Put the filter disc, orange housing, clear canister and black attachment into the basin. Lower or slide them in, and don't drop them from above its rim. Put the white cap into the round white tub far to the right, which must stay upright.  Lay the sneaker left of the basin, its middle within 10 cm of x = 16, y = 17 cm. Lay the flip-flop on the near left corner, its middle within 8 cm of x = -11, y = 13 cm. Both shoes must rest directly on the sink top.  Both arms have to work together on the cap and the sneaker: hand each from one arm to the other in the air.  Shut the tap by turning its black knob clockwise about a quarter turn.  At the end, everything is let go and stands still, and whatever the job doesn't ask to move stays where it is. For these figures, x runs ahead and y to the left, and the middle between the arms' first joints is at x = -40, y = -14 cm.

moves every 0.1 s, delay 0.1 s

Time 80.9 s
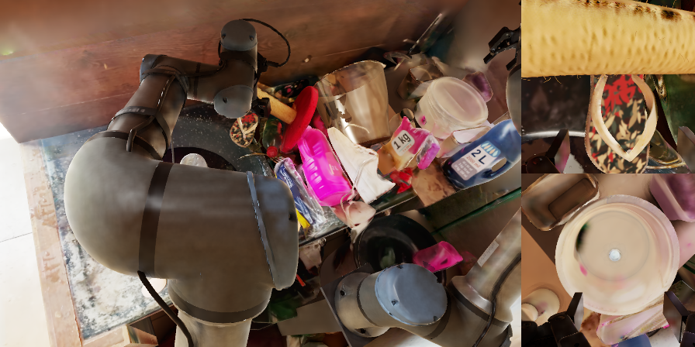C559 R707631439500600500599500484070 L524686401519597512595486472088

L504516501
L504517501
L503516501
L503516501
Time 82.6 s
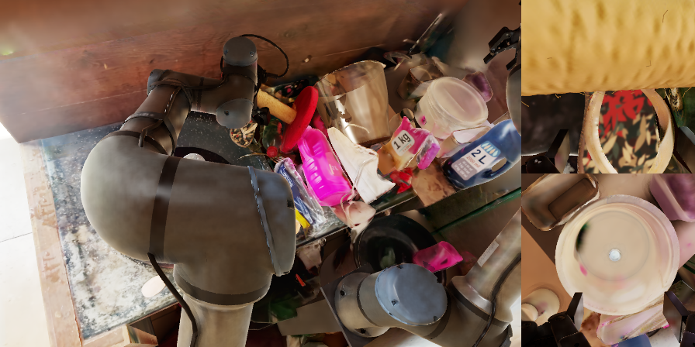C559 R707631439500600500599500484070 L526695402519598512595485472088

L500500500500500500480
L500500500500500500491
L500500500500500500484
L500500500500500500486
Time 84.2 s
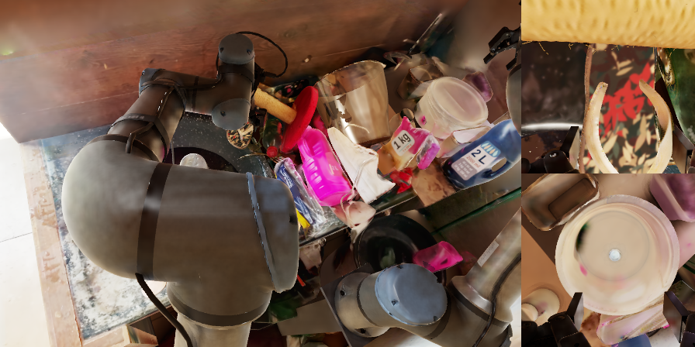C559 R707631439500600500599500484070 L523689396518598512595486471073

L493491489
L493491490
L495493494
L496494495
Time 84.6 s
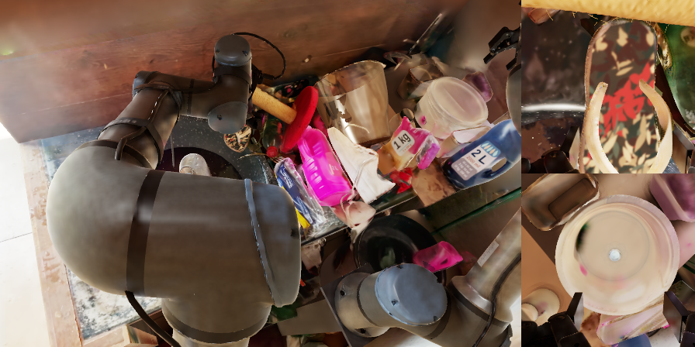C559 R707631439500600500599500484070 L521687391518598512595486471073

L496494495
L496494493
L495492492
L495491491
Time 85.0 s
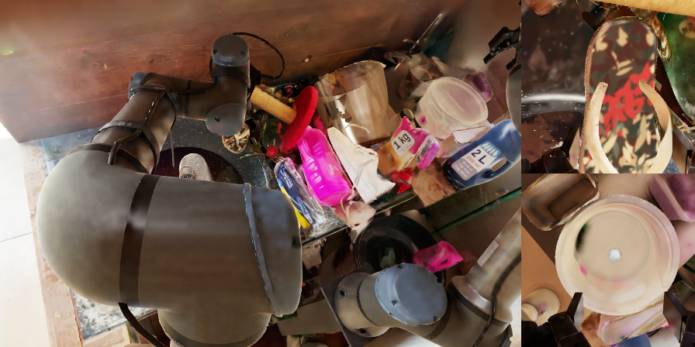C559 R707631439500600500599500484070 L520685389518598512595486471073

L495488492
L496486494
L497485497
L498484499
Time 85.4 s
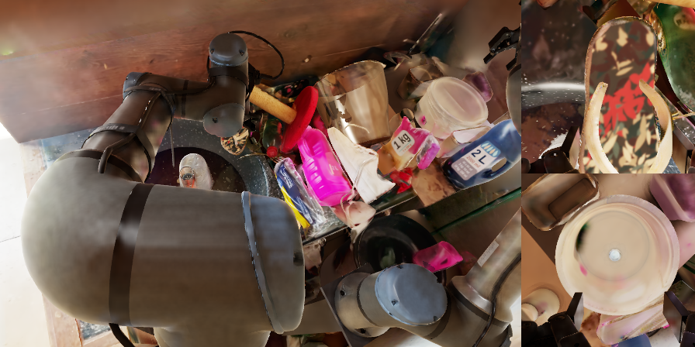C559 R707631439500600500599500484070 L519682386518598512595486471073

L499490501
L499493502
L499498502
L499498502
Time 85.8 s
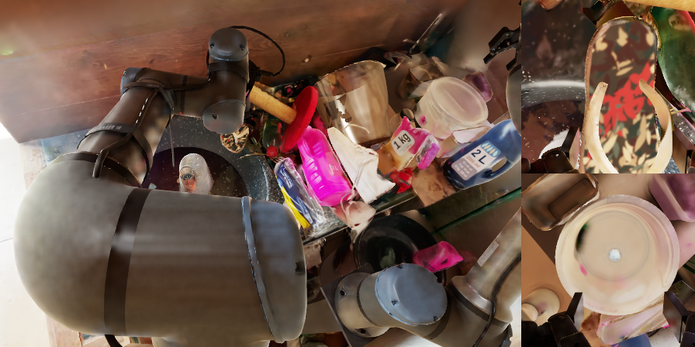C559 R707631439500600500599500484070 L518679386518598512595486471073

L499498501
L499498501
L500498501
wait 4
L490497496500498500490
L463489484499494500490
L429479465498489501490
L403473445498485501490
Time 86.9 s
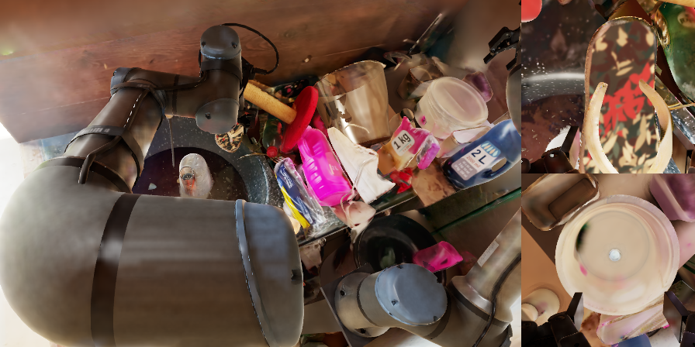C559 R707631439500600500599500484070 L511676383518598513596486475073

L395473427498483502490
L401478416498482502490
L417485416497482502490
L439493427497485501490
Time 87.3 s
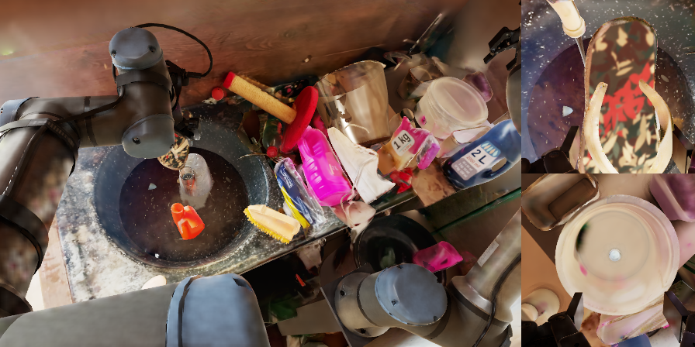C559 R707631439500600500599500484070 L472666353512598514599488499073

L464498450498490500490
L485500476499496500490
L497501493
hold
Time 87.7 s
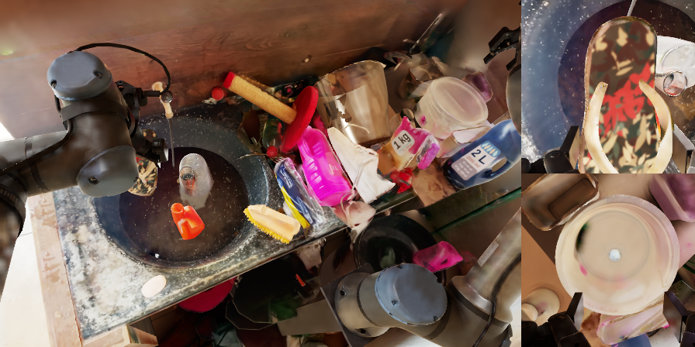C559 R707631439500600500599500484070 L463665341511599513599488508073

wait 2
L496504493500499500490
L487511477499496500490
L475521453499491500490
L468531432498487500490
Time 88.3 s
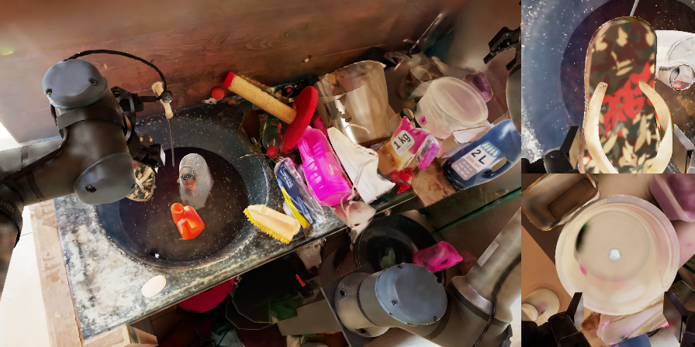C559 R707631439500600500599500484070 L460668336511599513599488510073

L469539416498484501490
L477544410498483501490
L488545411498484500490
L497542421498485500490
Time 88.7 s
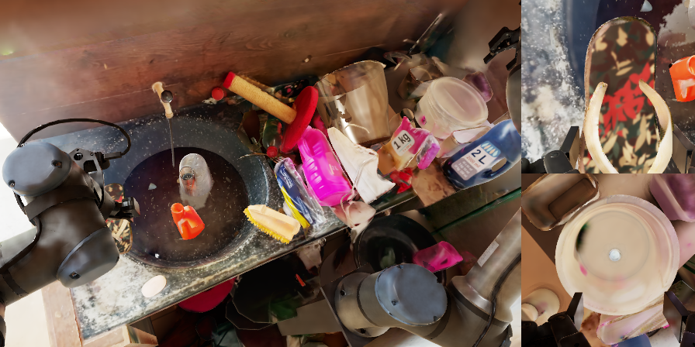C559 R707631439500600500599500484070 L451682307508599512595489529073

L503534437498488500490
L504522460499492500490
L502510482500496500490
L500503496
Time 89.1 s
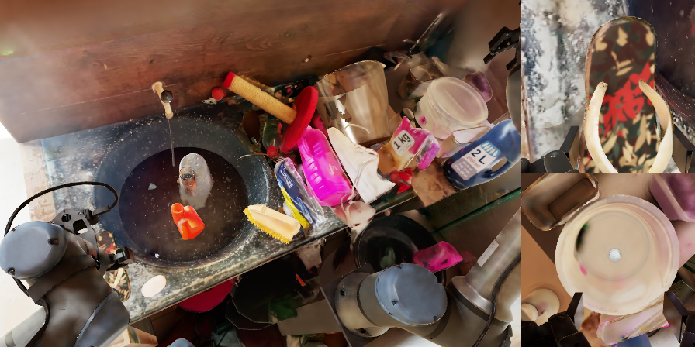C559 R707631439500600500599500484070 L452693286507599511590490542073

hold
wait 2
L500502500
L500505500
L500507500
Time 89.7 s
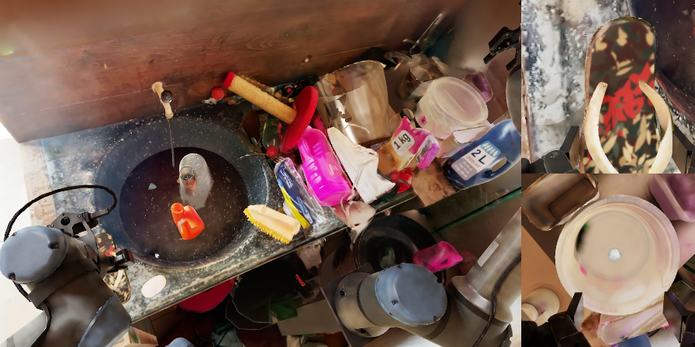C559 R707631439500600500599500484070 L452694286506599511590490543073

L501508500
L500505500500500500515
L500502500500500500515
L500500500500500500515
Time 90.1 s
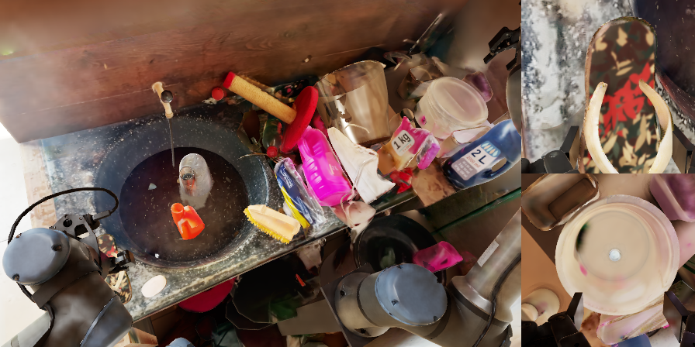C559 R707631439500600500599500484070 L452696286506599511590490543075

L500500500500500500510
hold
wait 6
L500494499
L499489499
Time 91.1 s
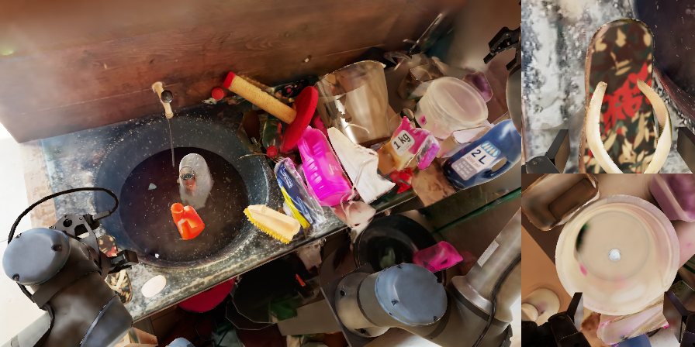C559 R707631439500600500599500484070 L452696285506599511590490543088

L498485498
L498485499
L499485499
L499484499
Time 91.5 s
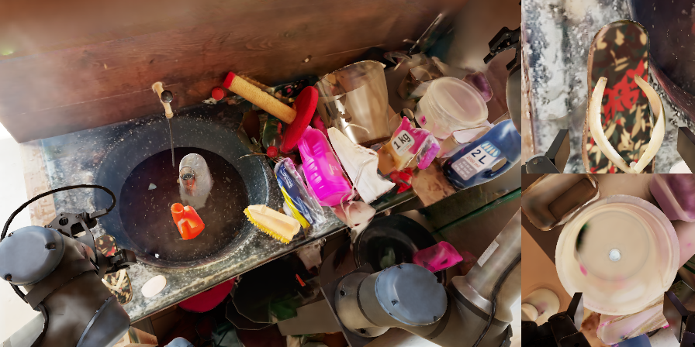C559 R707631439500600500599500484070 L452691285506599511590490543088

L499485499
L498485500
L499490500
L499495500
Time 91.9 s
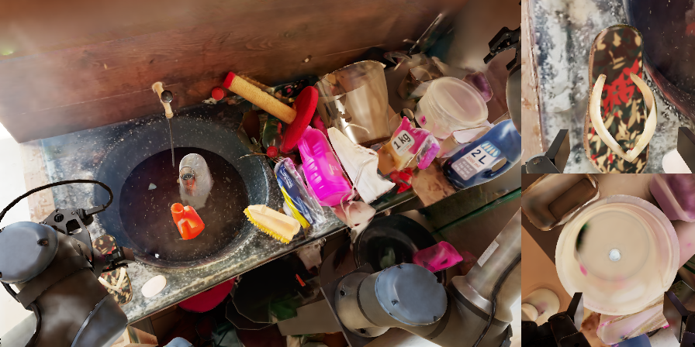C559 R707631439500600500599500484070 L452686285506599511590490543088

hold
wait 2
R497499498500499501500
R486497492500497503500
R469495482499493506500
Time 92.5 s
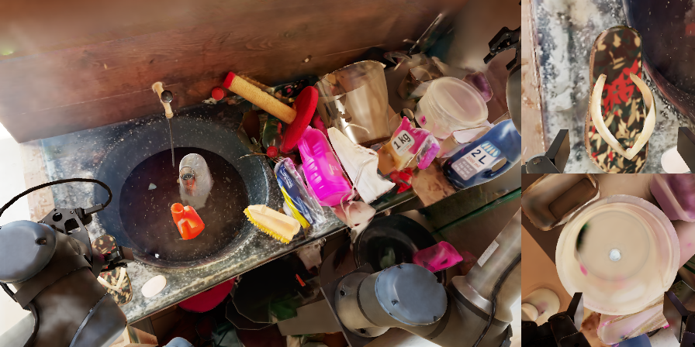C559 R706631438499600500599501485070 L451686284506599511590490543088

R452492471499489510500
R439491461499485513500
R429490451500483515500
R422491443500482517500
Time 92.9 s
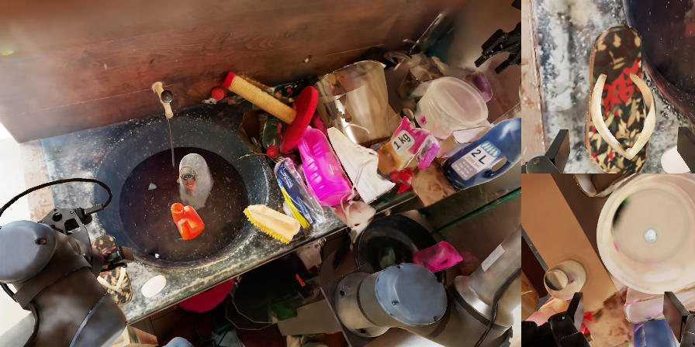C559 R686628425484599497599516502070 L451686284506599511590490543088

R420493437501482518500
R420495432501483518500
R423498430502484518500
R429500432503485517500
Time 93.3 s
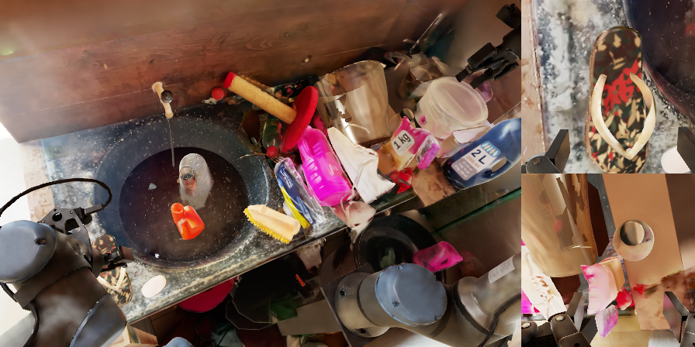C559 R661626404466594493592534520070 L451686285506599511590490543088

R438503437503487515500
R448504446503490512500
R461504458502493510500
R476503474501495507500
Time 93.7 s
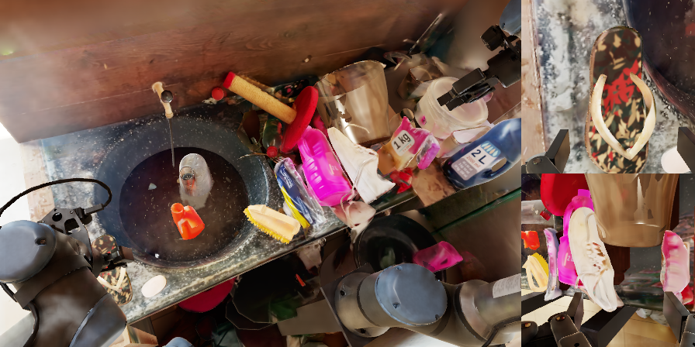C559 R638628380450586489579550535070 L451686285506599511590490543088

R490501488501497503500
R497500497
hold
hold
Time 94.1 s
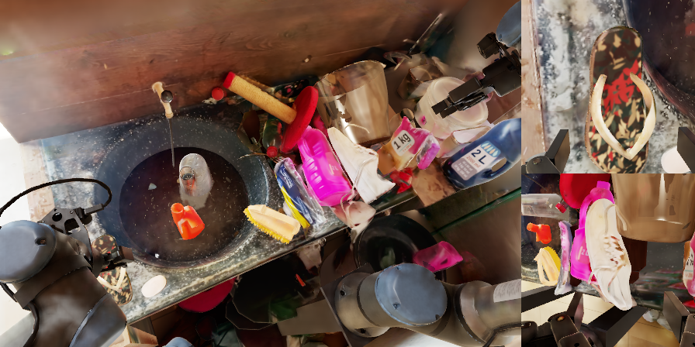C559 R635628377448585489576552538070 L451686285506599511590490543088

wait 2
R498506498
R493519493500499502500
R485537484500497504500
R478552475501496507500
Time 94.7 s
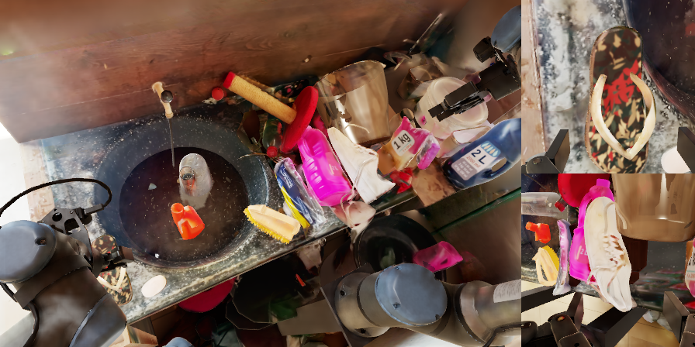C559 R634632376447584488576553538070 L451686285506599511590490543088

R473561466502495507500
R471562461503495508500
R472557459502495507500
R477546464502496506500
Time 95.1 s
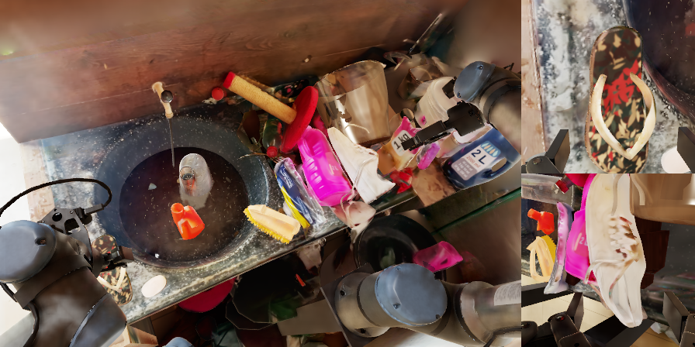C559 R624653364441579486568558544070 L451686285506599511590490543088

R485529475501498504500
R493513489
R498502497
hold
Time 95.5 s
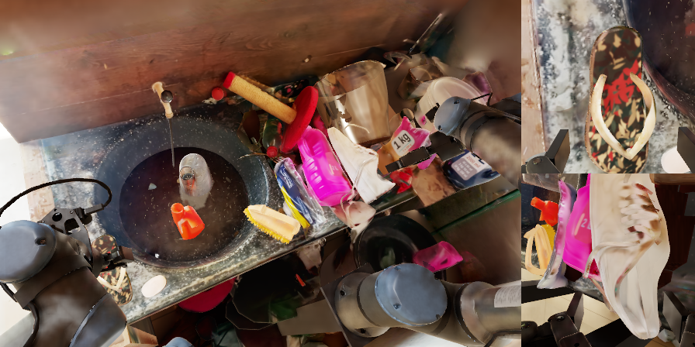C559 R619663355437577486564561546070 L451686285506599511590490543088

hold
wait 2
R503504501501500500518
R506508502501500500518
R504513501501500500518
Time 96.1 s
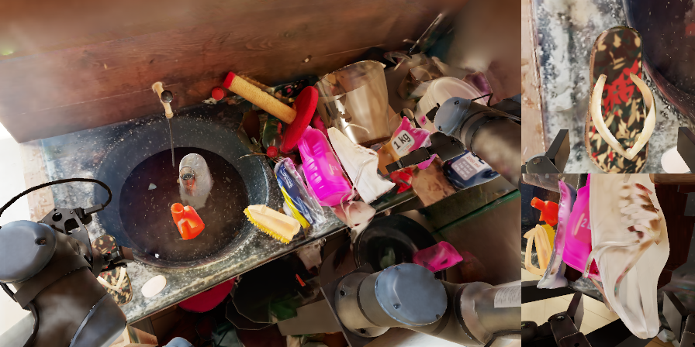C559 R620664356437577487564561547081 L451686285506599511590490543088

R499514500500500500506
R494513499
R492511499
R491511498
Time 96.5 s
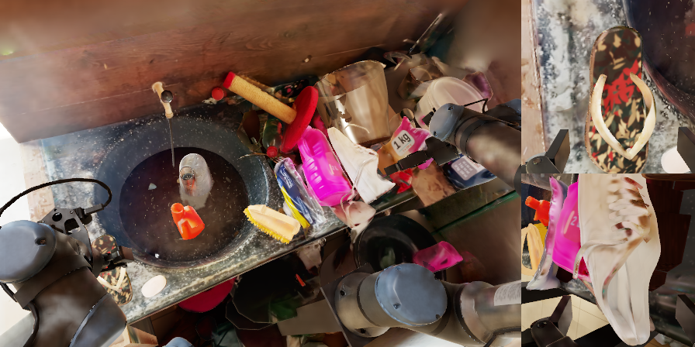C559 R619669355437577487564561547088 L451686285506599511590490543088

R491512498
R490512499
R490511499
R490511499
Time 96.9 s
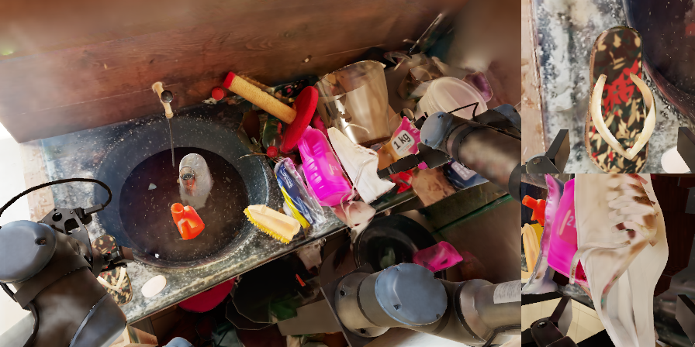C559 R616672355437577487564561547088 L451686285506599511590490543088

R491511498
R491511498
R492510498
R493509499
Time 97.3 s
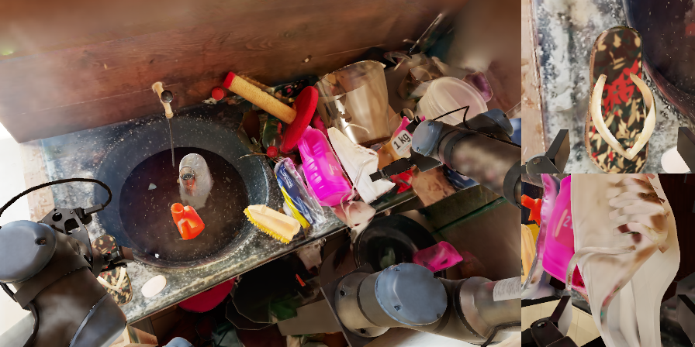C559 R613676354437577487564561547088 L451686285506599511590490543088

R494507499
R497504500500500500460
R499502500500500500460
R500501501500500500460
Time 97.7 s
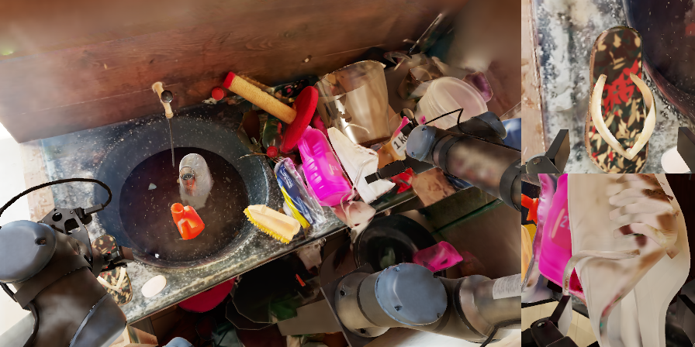C559 R611678354437577487564561547073 L451686285506599511590490543088

R500500501500500500460
R500500501500500500460
R500500501500500500460
R500500501500500500460
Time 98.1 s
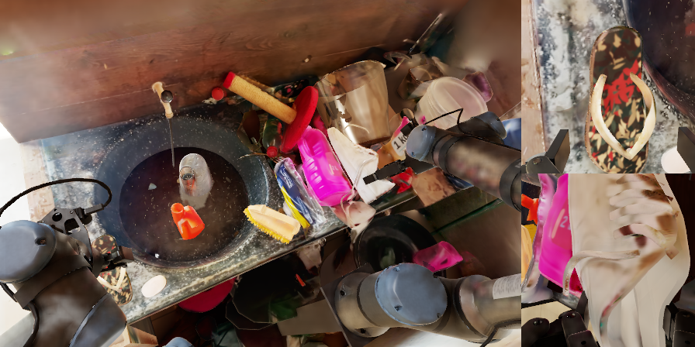C559 R611678354437577487564561547058 L451686285506599511590490543088

R500500501500500500460
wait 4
R500495500
R500490499
R500486499
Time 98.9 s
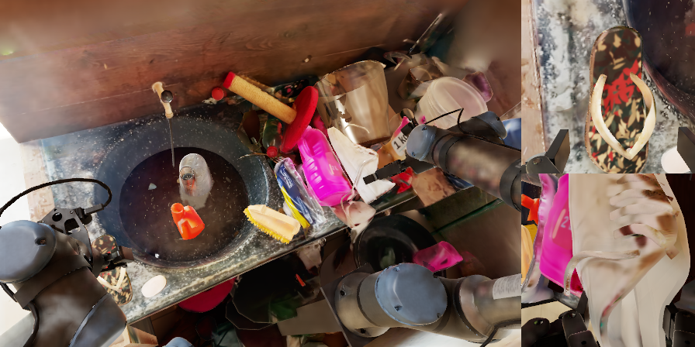C559 R611677353437577486564561547057 L451686285506599511590490543088

R500485499501500500460
R501485500501500500460
R501485499501500500460
R500485500500500500460
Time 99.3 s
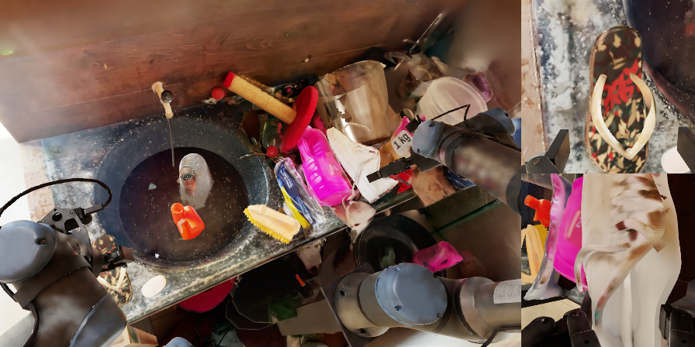C559 R611672353437577487564561547052 L451686285506599511590490543088

R500485499500500500460
R500484500500500500460
R500484499
R500484499
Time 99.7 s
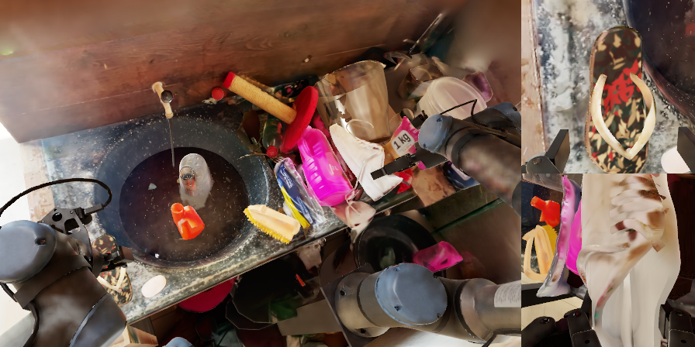C559 R611667352437577487564561547052 L451686285506599511590490543088

R500485499
R500485499
R500485499
R500485499
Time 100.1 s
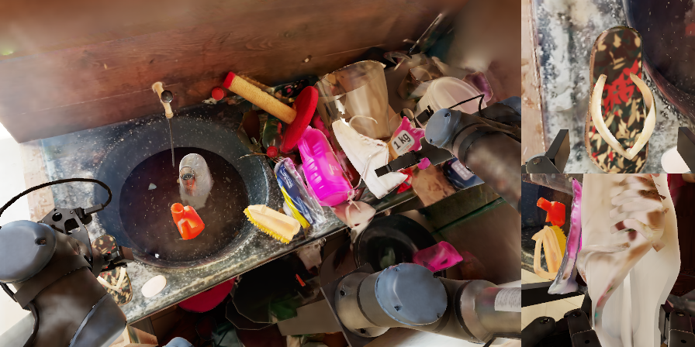C559 R611662351437577487564561547052 L451686285506599511590490543088

R500485500
R500490500
R500495501
hold
